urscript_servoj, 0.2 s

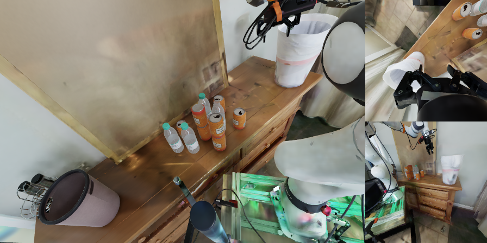R joints -3 -16 13 -116 -5 112 10, 73 -520 371, -8 -21 -97, 100 2 -9, 81. Camera 229 228 725, 34 -60 -73, -94 -21 -27
servoj([-0.0495, -0.2806, 0.2227, -2.0191, -0.0855, 1.9475, 0.1672])
rq_move(18)

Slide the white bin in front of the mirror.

servoj([-0.0456, -0.0676, 0.0985, -1.6978, 0.0478, 1.8260, -0.3999])
rq_move(32)
